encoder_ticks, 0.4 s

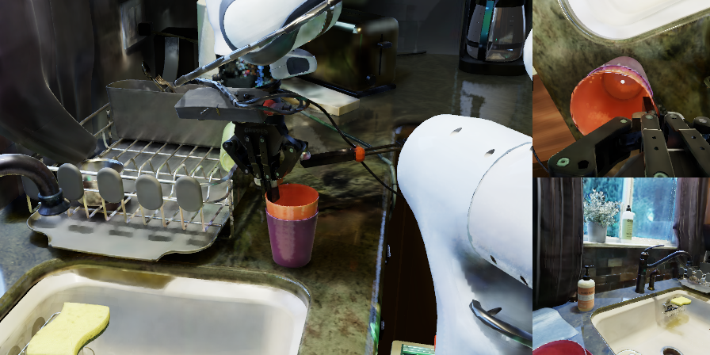R joints 42 -28 -85 -136 -40 119 91, 343 301 101, 1 -16 -99, 32 93 -15, 4. Camera -595 68 545, 89 23 -40, 25 -97 0
2521,1727,1080,503,1594,3402,3086,4

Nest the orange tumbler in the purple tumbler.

2522,1730,1080,503,1594,3402,3087,25
